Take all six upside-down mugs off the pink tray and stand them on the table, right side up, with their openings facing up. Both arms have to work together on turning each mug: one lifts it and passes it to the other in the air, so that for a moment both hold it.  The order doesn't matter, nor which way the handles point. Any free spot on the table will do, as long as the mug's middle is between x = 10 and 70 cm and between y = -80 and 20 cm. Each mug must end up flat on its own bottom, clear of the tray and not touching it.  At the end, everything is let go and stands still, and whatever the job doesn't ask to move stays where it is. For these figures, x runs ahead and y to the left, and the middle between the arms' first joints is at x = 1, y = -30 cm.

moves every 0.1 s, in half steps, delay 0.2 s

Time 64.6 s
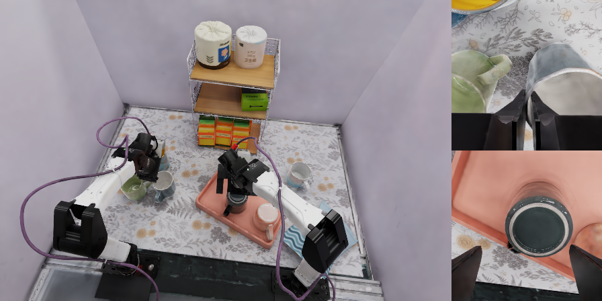C556 R508710348493591541600508498090 L431720364506593536598500482005

R524522480489492482500 L503510493
R522522479489492482500 L504506491
R518516484491492487500 L504508491
R511508490495494491500 L504508491
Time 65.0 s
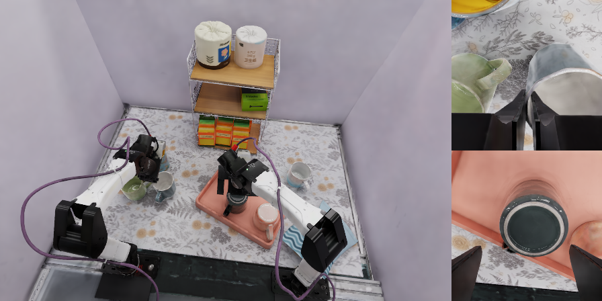C556 R510712347497592539600505498090 L431721364506593536598500482005

R507502494497496497500 L504506491
R503500499 L504506491
L504506491
L504506491
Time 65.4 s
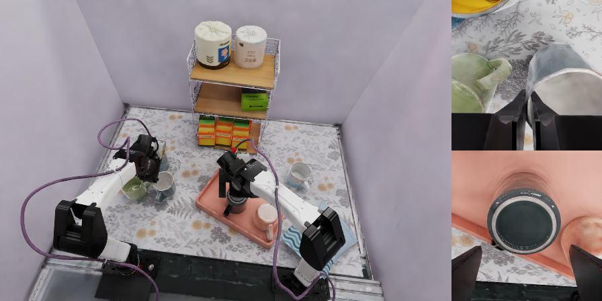C556 R512713345500593536600499500090 L431721364506593536598501482005

L502506490
L502506490
L504506491
L504506491
L501506492
R497498501 L501508492
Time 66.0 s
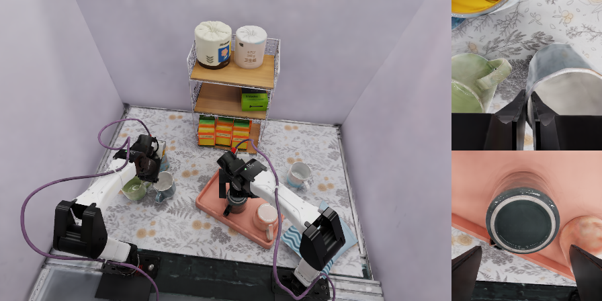C556 R512713345501594535600499501090 L431721364506593537598501482005

R496498500 L501508492
R496498500 L501508492
L501508492
L501508492
L501508492
L501508492
R499506497 L500504496498498499530
R499510493 L499500497500500500530
R499526493 L499500497498500499526
R500542491 L498498495
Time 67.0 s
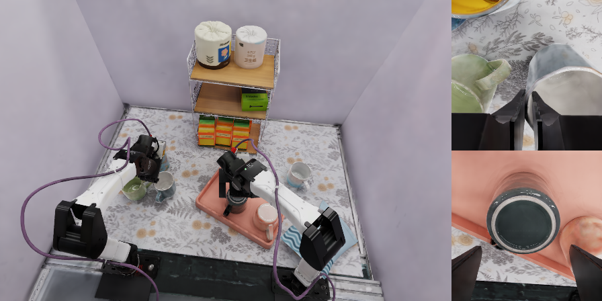C556 R512713345500593536600499501090 L431722365506593537598501482020

R502558495 L499490493
R503564497 L497482492
R500558511 L497462492
R501556518 L497442492
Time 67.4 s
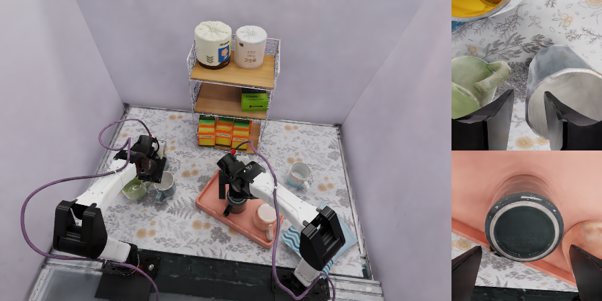C556 R512717345500593536600500501090 L431722365506592538598501482034

R502548521 L499422493
R505538518 L498412490
R507528514 L505414480493500492500
R506522507 L510418474489500486500
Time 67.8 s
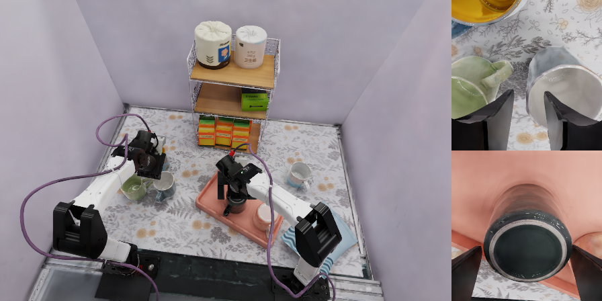C556 R510722348500593537600500501090 L431715367506591540598501482034

R506516501 L520432470484500473500
R507514499 L527444468482498463500
R506512496499498497477 L538460469478498451500
R507510494499498497477 L544472470477496444500
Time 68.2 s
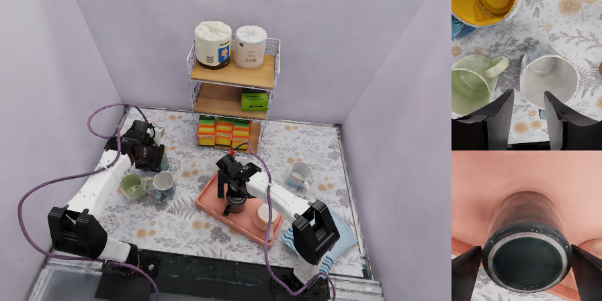C556 R510724349500593537600500500090 L434703367513590541598495480034

R507486494499498508482 L558476474478498433500
R508462493499500517482 L568474476478498427500
R510414498500500539482 L575472479478498418500
R511368500503502561490 L579474481478498413500
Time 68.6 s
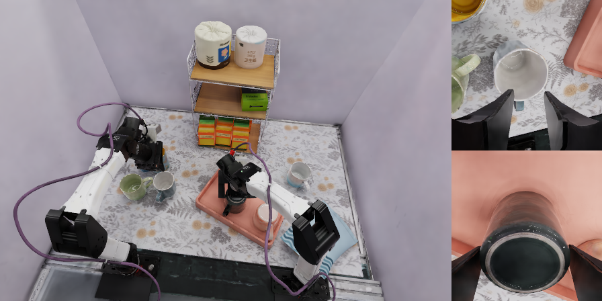C556 R511724349499593536600501500086 L440699365534587536594470482034

R511338505508502585490 L584470483479500410500
R505328509513502602490 L585462488483500407500
R494350508515500618490 L586452490487500407518
R481378507515496627490 L584444494489498407518
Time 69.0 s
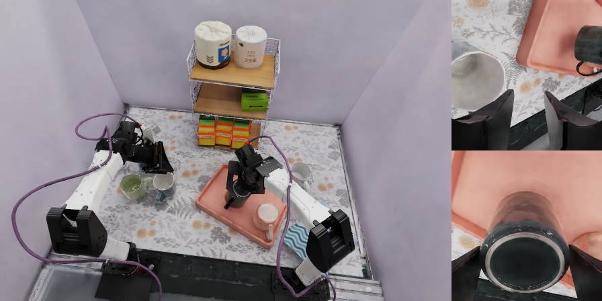C556 R515710352478590537596526494086 L450699363563572529577437489034

R467396505512492633490 L588434496492498411514
R457386512517492637490 L593426498497498413500
R437368518525492634490 L598424496499500419500
R428350518532492629490 L601422495501502424500
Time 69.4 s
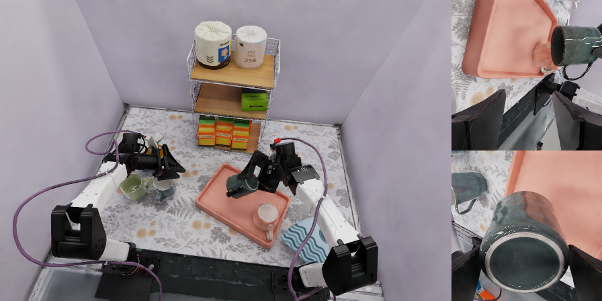C556 R519700354441568543570570486086 L461700362584546527548412500052

R424346514535490612490 L590420501504502434500
R428350509535490602490 L582422504506502439500
R439372499530488579490 L564438505504500453500
R449398490526486560490 L542450508503498464500
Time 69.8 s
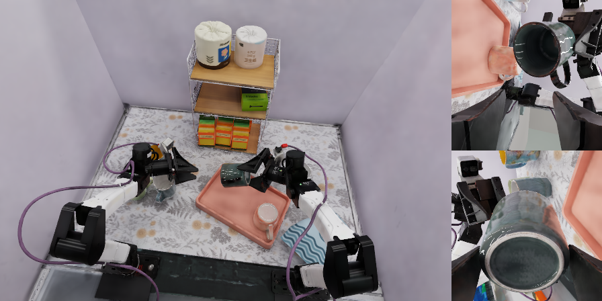C556 R514693359420533550530594486086 L476696360594519527519402503052

R466416483520488542490 L518454513506494476500
R484426482521490527490 L507464514507494485500
R491436481520492518490 L501482512501494492500
R493452481518492513490 L500494511
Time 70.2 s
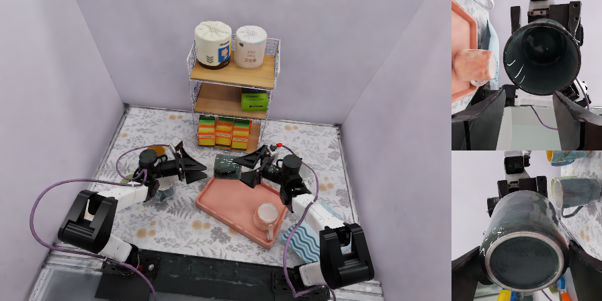C556 R507685360414511550507599491086 L483691359597503525503400502052

R493460481516492509490 L500500509
R495466482514494508490 L500504509
R495472487513496506490 L500504509
R498478490512498503490 L499504506
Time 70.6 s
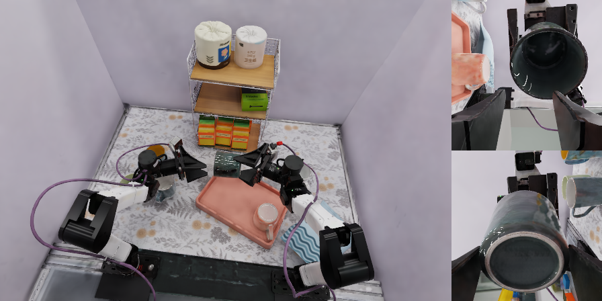C556 R507682360413505549503600494086 L483689359597500526500400501052

R500480496508500501490 L500502504
R503486499506502501490
R502492501
R503500503
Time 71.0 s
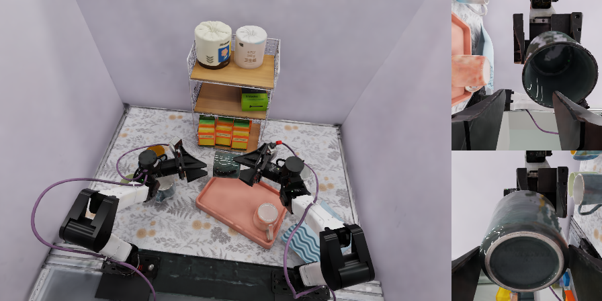C556 R506679358412501547500600498086 L483689360596501527500400502052

R502506505
R502506505
R500506504
R500506504
R501506503
R501506503
R501506503
R501506503
R501506503
R501504503
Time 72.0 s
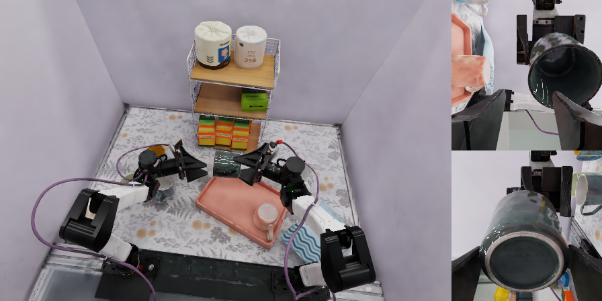C556 R506678357412500547500600500086 L483689360596501527500400502052

R501504503
hold
hold
hold
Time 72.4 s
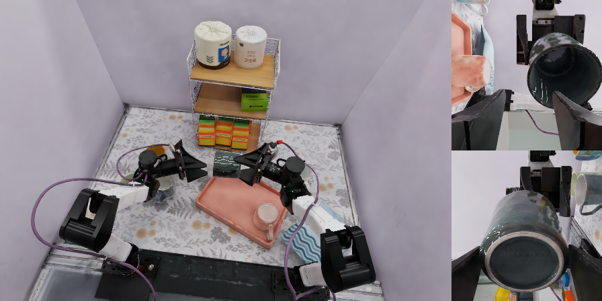C556 R506678358412501547500600499086 L483689360596501527500400503052

L510496498
L520496496
L542496490
L561496490
L569498494
L566498499
L545500507502492501500
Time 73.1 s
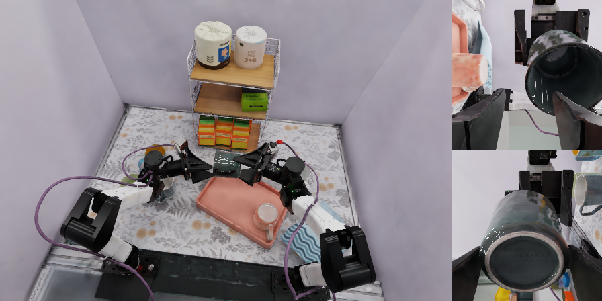C556 R506678358412501547500600499086 L490689358597501524500400503052

L526500510502492501500
L510498511502492501460
L505498509502494501460
L502498505502496501460
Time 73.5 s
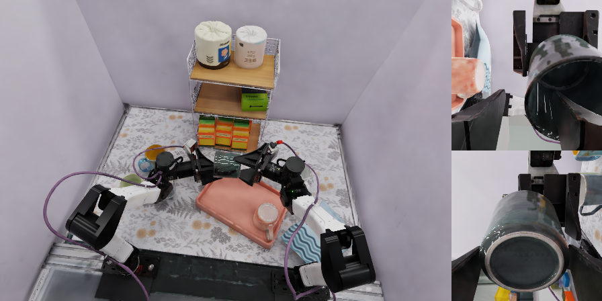C556 R506678358412501547500600499086 L497689357597502525501400503047

L503498503503498499486
L497498501503498499492
L493496501505498498492
L494494499507500499493
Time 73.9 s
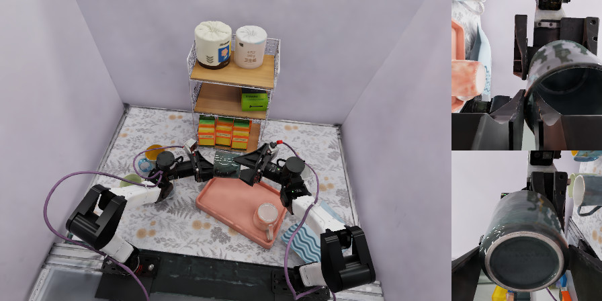C556 R506678358412501547501600501086 L497690358596503526501400505009

L494494499507500499493
L496496498507500499493
L497494497507500499493
R499498502497500503514 L497494497507500499493
R499496502497500503505 L497494497507500499493
R511500496497498497505 L481500494506500505493
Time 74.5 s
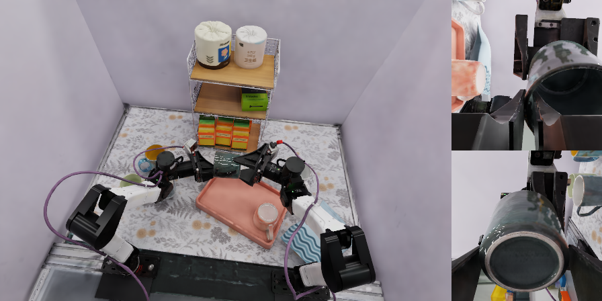C556 R506679358412501547502600501086 L497690358596503526501400505008

R522504490500498489500 L465504491504500511494
R545510479505494474500 L429518481504500526494
R567512469508492462500 L399526476502500538494
R579514457514488445500 L382540460503502556494
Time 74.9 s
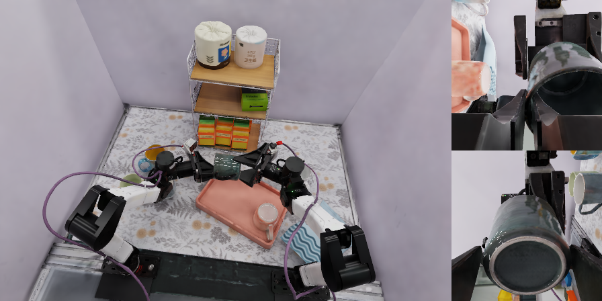C556 R507679358412503547501600495090 L496691358596505527505400501007

R577522445514482434500 L382550445502504569494
R560550430505474421500 L391560425501510581494
R552574418498472411500 L395558417500512588494
R551588407492470400500 L391564411500510597494
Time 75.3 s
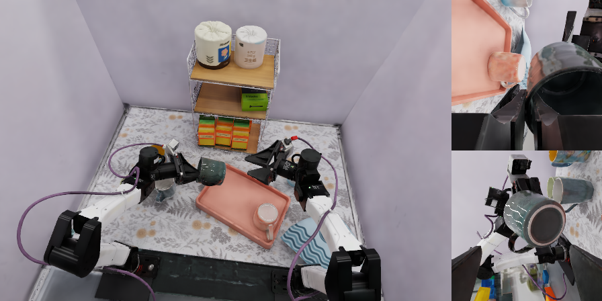C556 R518676356415517550521598503091 L479696356590528532531405497007

R557590398494472392500 L384568406500506603494
R563590395495470384500 L385568404500504603494
R565594389494470381500 L389564406501504604494
R566598387493470385500 L403554414503504596494
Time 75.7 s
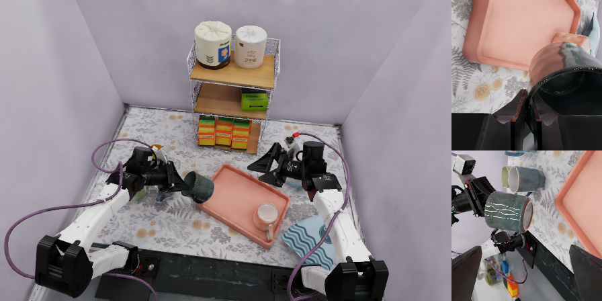C556 R524681351424545546554584506091 L464705347569564533570429491007

R570598393492472391500 L408544426505500590494
R573598406495474399500 L418540443508494580494
R572598418497476404500 L427540454508490569494
R570602428497480415500 L439548466507486553494
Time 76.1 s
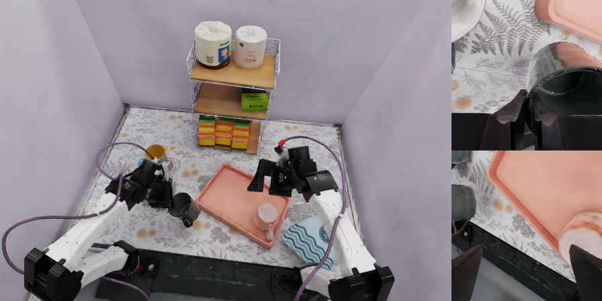C556 R529693340450577540586549512091 L452715334534588532594469483007

R569604435493482422500 L446558474503482541494
R563586447493486438500 L461554485502482525494
R556564459494486449500 L475544493503484512494
R542540471496488465500 L490530502505486504494
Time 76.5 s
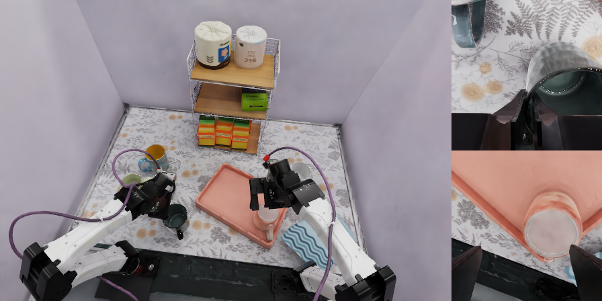C556 R533705332476590538597518518091 L445722329510594534598496481007

R532524477495488476500 L499522506505488498494
R527516479495488482500 L504512506505490498494
R524514476494486484500 L503508503503490497494
R523514473491486485500 L502504501503490499494
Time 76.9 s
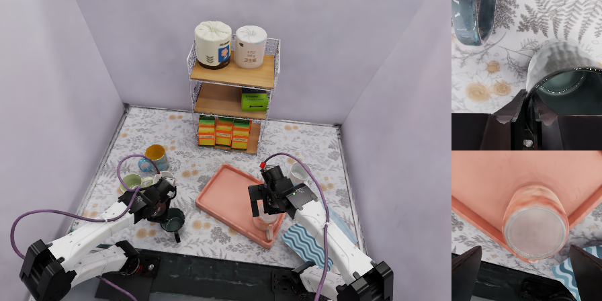C556 R536711331487591539598506518091 L442727328505594534598501483007

R522514470491486485500 L500504500501490498494
R522514470491486487500 L498504499501490498494
R519514471491486487500 L499504497501490498494
R517510477492490490500 L497502497500490500494
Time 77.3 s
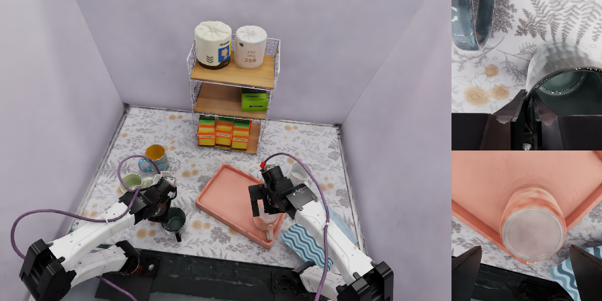C556 R537711331489591539598504519091 L443728328505593536599501483007

R511506485493492492500 L498500499500494500494
R506504492495496496500
R502502496
hold
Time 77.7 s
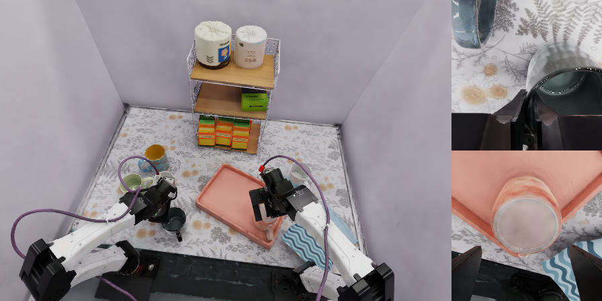C556 R539712328491593536597500524091 L443728328504593536599500487007

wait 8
R500506500 L500502500
R503510499 L500508500
R503526499 L500506500500500500528
R501538498 L500506500500500500528
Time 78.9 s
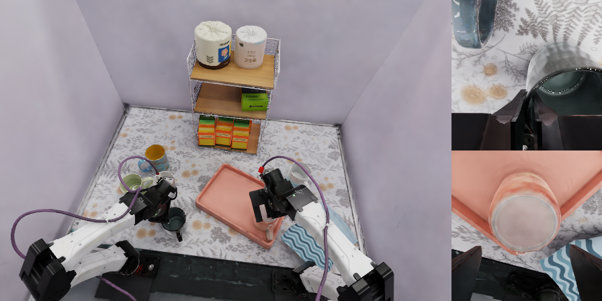C556 R540713327492593534597499525091 L443728328504593536599500487007

R499546506 L500506500500500500525
R495546515505502504500 L499508497
R491540529506502505500 L497498497
R488536536506500505500 L497490497
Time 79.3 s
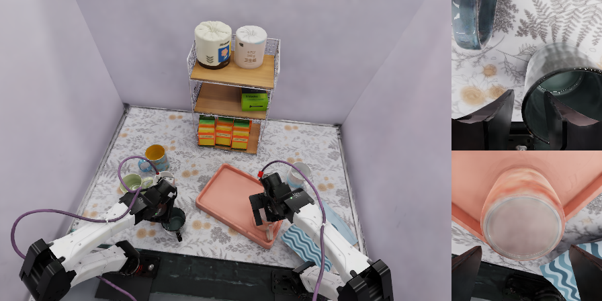C556 R541719326493594532597499525091 L443728329505593537599500487034

R487526538505500504500 L495468496
R489516534505500504500 L497448497
R494506528505500504500 L499426497
R497500521505500504500 L495418496496500498500
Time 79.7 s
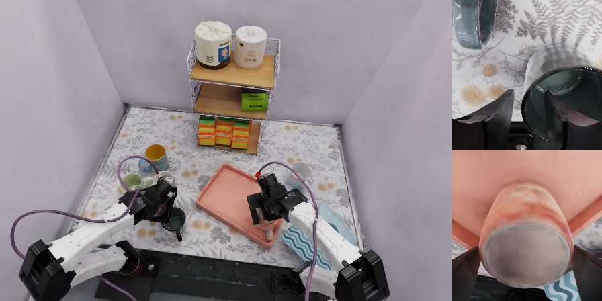C556 R539725329492594533597499525091 L443726329505593537599500487034

R498496514 L497422497493500492500
R500496511 L499428497488500483500
R501494507503500503477 L509440504485502471500
R500490504503500503477 L519452511483504459500
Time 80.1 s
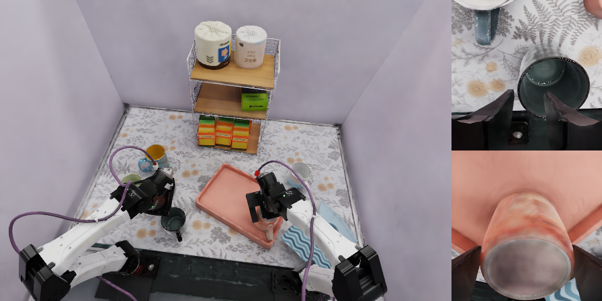C556 R538726331492594534597499524091 L445713332509591540599495488034

R492466507502502514482 L536464518482508448500
R485440513502502525482 L548470524484510438500
R467390529498508552482 L564466538485512425500
R448342547501512575490 L575458547489512416500
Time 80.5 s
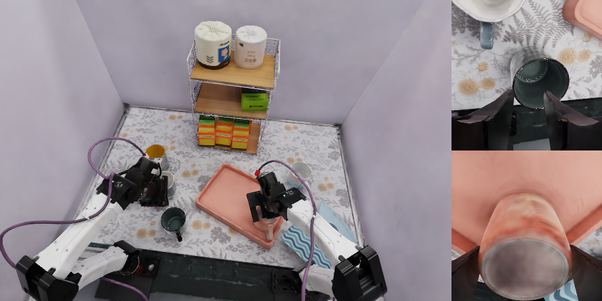C556 R539725331491594533597501523086 L446706335524590537597477493034

R426322563503514600490 L581452554493514409500
R408328562501514615490 L585448556495514404500
R396362552493512626490 L585446554496514402518
R387378552493510633490 L584448551492512400518
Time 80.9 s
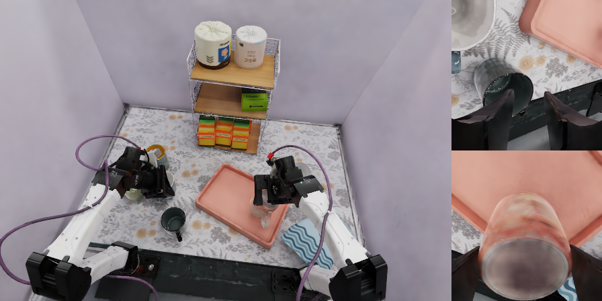C556 R535708339468587537595529515086 L452702343553578533584445496034

R383378559499510633490 L587446550492510402513
R388378559502510632490 L587440550493508405500
R397380552504508622490 L591438546495508410500
R409374551508506613490 L595434543498508416500
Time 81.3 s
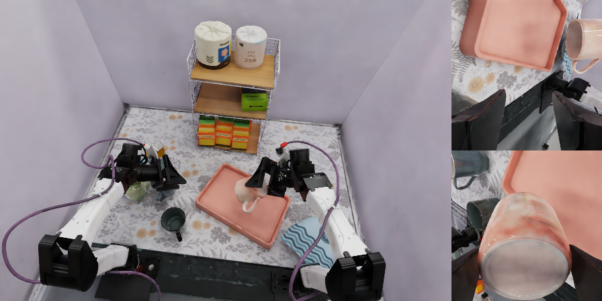C556 R524698347432562540568574501086 L463699351580552530554416499051

R423372544513502598490 L593434533501510424500
R433372538518500587490 L591434528503510431500
R444382521518496572490 L574440520504508443500
R458392510520496557490 L559446511505506454500
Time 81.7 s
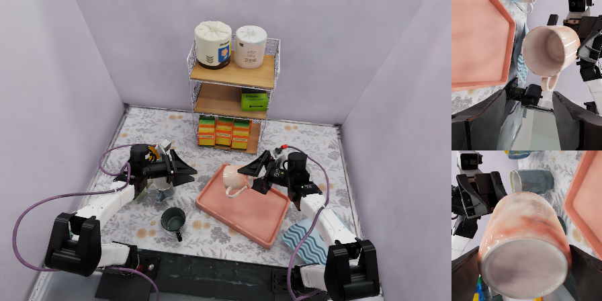C556 R514693356417531547530595490086 L474696358592524530524403504051

R473404501521494540490 L536454503508504468500
R483416494522494530490 L515464500509502480500
R490432493520494520490 L505478498505500489500
R493448490518494515490 L503496497
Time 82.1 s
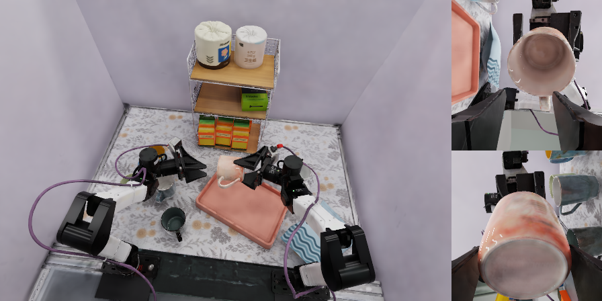C556 R508686359414511549508599491086 L483690360596505527504400504051

R494456489516494509490 L503506497
R494462489514494508490 L503508497
R494464489514494508490 L503510497
R494464489515494507490 L503510499
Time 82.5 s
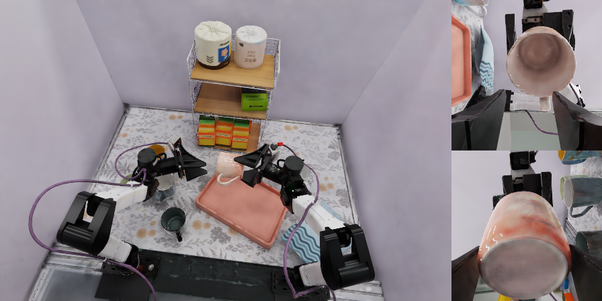C556 R508683360413507549504600493086 L483688360596501528501400502051

R496470489513496506490 L501506498
R497480492510498502490
R500486496506500501490
R501492498
